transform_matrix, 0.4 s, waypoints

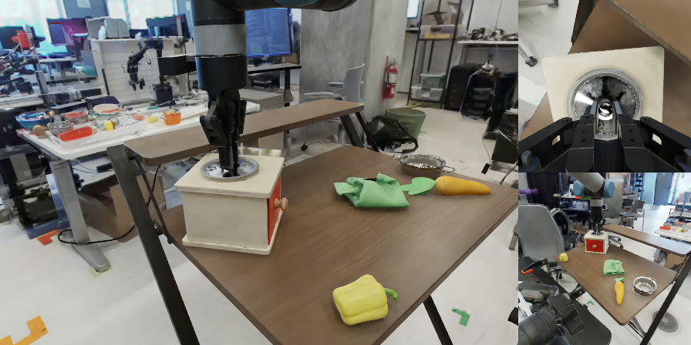R 764 253 142, 0 0 -100, 49 -87 0, 16. Camera 354 556 322, 69 -61 -39, -68 -73 -4
matrix: 0.871 0.490 0.000 0.764 0.490 -0.871 0.000 0.253 0.000 0.000 -1.000 0.142; gripper: 0.016

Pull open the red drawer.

matrix: 0.865 0.498 0.061 0.745 0.497 -0.867 0.033 0.240 0.069 0.002 -0.998 0.166; gripper: 0.044
